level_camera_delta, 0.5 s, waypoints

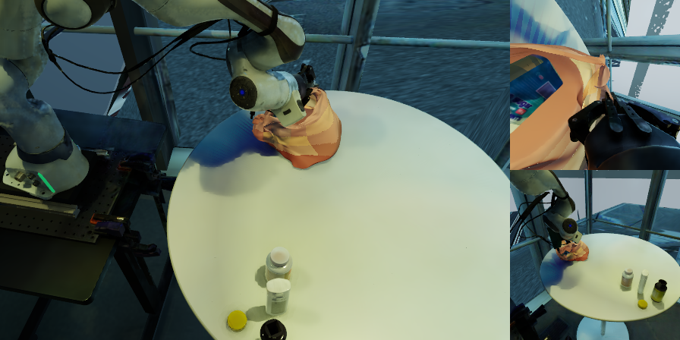R 167 742 913, 56 49 67, 21 -86 46, 7. Camera 862, 0 77 64, 100 0 0

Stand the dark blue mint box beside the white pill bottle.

R492497503502499501493
